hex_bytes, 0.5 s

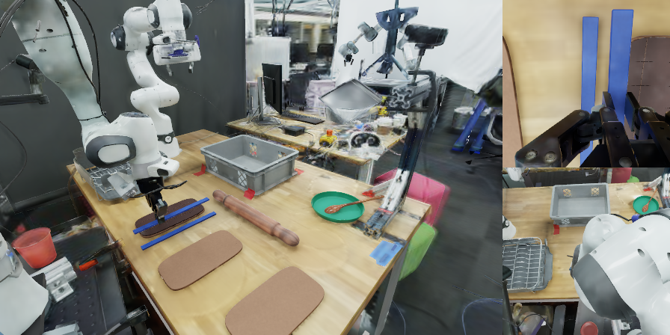R -322 483 658, -1 100 1, -66 -2 75, 18. Camera 546, -2 43 90, 100 5 0

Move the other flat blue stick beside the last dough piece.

7D6B02869800800800FF4
